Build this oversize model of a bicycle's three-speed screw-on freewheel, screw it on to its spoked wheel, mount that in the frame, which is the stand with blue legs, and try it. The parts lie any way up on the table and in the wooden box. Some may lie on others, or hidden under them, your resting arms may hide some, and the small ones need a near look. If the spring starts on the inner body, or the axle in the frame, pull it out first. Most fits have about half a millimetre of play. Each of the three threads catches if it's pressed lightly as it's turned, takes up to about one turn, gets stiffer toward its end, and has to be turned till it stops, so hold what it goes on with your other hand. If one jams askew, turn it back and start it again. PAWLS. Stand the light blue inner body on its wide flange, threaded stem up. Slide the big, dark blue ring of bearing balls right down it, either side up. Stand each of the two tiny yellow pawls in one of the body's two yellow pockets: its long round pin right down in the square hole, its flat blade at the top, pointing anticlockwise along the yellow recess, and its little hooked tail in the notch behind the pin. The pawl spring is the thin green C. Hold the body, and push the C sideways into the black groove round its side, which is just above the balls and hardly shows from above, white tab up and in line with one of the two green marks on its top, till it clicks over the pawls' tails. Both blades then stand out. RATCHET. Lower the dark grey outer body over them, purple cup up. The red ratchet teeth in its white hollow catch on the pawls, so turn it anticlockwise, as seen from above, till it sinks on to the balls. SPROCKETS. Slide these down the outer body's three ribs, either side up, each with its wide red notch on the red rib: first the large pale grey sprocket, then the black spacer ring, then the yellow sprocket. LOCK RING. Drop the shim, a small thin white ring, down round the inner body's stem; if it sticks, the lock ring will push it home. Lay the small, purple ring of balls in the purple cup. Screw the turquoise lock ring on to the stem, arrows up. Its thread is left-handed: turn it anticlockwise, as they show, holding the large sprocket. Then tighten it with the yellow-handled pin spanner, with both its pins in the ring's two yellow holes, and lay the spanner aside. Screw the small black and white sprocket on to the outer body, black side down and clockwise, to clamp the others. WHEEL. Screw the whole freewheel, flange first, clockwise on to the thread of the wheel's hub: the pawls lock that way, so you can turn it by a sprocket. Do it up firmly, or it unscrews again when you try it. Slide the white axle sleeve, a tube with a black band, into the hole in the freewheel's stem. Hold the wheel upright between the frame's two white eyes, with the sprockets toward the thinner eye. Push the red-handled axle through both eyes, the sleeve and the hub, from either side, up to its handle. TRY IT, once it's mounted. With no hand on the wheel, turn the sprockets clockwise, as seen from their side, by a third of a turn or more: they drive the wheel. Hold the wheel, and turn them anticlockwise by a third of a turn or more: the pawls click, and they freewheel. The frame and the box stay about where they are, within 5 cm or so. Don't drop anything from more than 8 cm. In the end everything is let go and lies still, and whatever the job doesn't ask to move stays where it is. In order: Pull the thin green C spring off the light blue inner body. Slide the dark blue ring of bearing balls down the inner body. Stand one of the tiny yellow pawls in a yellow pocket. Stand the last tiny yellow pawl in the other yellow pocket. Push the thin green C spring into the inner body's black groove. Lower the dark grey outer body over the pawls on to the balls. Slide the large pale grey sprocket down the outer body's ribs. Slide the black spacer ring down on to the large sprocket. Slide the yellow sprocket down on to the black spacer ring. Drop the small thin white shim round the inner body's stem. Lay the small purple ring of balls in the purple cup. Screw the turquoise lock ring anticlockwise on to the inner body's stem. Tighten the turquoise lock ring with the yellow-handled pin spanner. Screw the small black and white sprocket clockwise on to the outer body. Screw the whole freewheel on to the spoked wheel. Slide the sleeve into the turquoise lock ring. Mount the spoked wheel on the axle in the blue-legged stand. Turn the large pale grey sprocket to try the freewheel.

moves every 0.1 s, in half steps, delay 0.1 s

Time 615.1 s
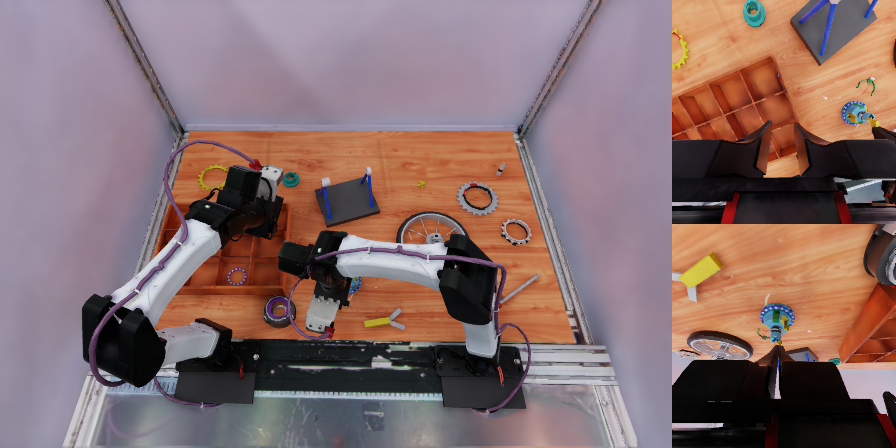C559 R501714338508599514403504525003 L457698368523578558593500464037

R493532500
R493532500
R494530502
R493532500
R488536501495500504497
R484540499494500505497
R479544499494500505497
R476550498492498506497
R470554498492498506497
R468558497492498506497
R465566497490498507497
R465572497490500507497
R465574494489500509497
R465580494487500510497
